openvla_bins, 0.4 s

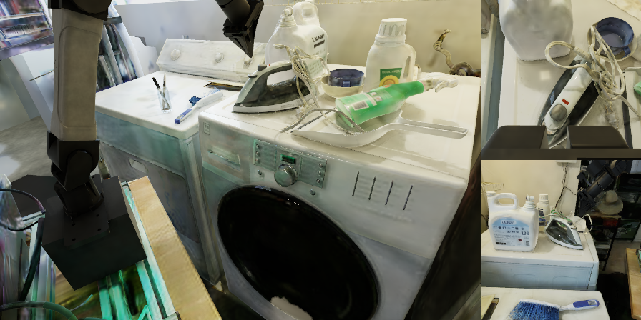R 24 -284 721, 51 34 79, 73 32 -60, 0. Camera 338, -8 -83 -55

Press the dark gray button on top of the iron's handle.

131 127 131 127 128 128 0
